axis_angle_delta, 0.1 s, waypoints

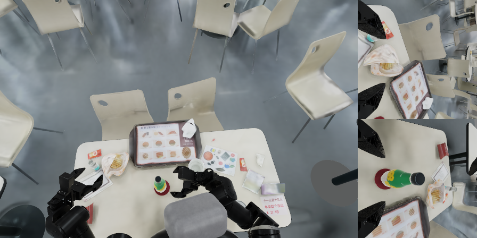R 307 63 171, 13 69 -71, 98 -18 0, 92. L 376 437 220, 75 -33 -58, -39 -92 1, 92. Camera 75 39 1325, 45 -3 -89, -6 -100 0

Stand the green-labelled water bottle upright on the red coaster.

done
